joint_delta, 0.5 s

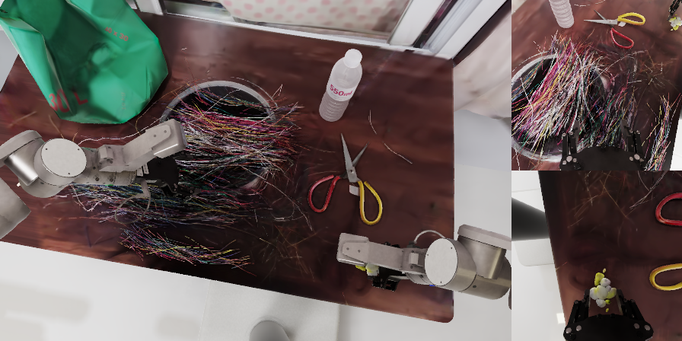R joints 98 59 -128 -130 50 54 19, 251 -169 43, 1 14 -99, 100 -9 -1, 43. L joints -8 90 28 -116 -49 22 -38, 361 247 120, 27 -58 -77, -90 -43 0, 69. Camera 184 81 767, 31 5 -95, 17 -99 0

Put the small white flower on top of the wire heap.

R484468554522571515463489 L500500500500500500500501
